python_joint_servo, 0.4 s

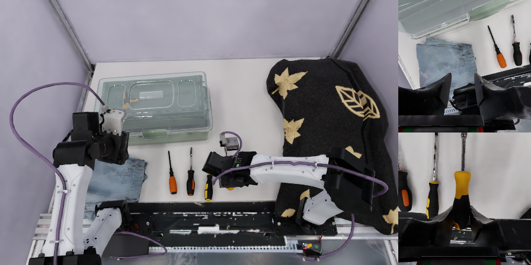R joints 67 87 51 -41 25 59, 146 -61 64, 47 4 -88, 10 -99 1, 33. L joints 4 48 54 -63 10 16, 188 299 194, 54 -14 -83, -25 -97 0, 45. Camera -175 10 948, 50 4 -86, 1 -100 -4
right.servo_j([1.172, 1.524, 0.898, -0.714, 0.437, 1.029])
right.gripper.move(0.033)
left.servo_j([0.069, 0.846, 0.947, -1.103, 0.169, 0.275])
left.gripper.move(0.045)

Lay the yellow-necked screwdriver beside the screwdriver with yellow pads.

right.servo_j([1.183, 1.619, 0.788, -0.570, 0.487, 1.141])
right.gripper.move(0.000)
left.gripper.move(0.046)
